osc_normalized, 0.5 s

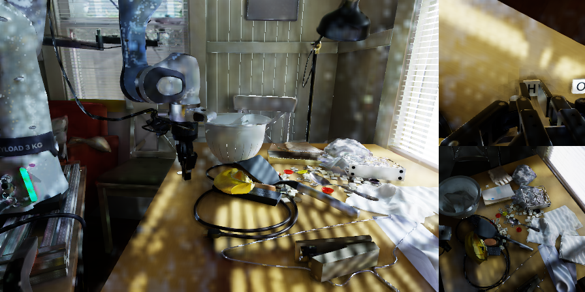R 373 48 17, 0 0 -100, 0 100 0, 17. Camera 151 -671 315, 40 88 -27, 91 -42 1

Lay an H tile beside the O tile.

[0.002, 0.000, -0.003, 0.000, 0.000, 0.000, 0.93]
